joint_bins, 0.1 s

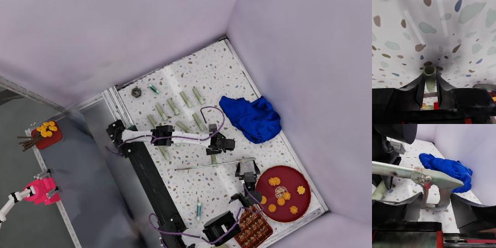R joints -1 127 62 63 -64 -17, 496 -166 101, 45 89 -1, 86 -43 28, 69. L joints -38 148 134 -75 -1 -104, 383 -34 14, 2 0 -100, 91 -41 1, 25. Camera 219 -13 1434, 9 13 -99, 84 -54 0

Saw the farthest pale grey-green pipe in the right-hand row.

129 125 122 130 130 127 86 128 128 128 128 128 128 0
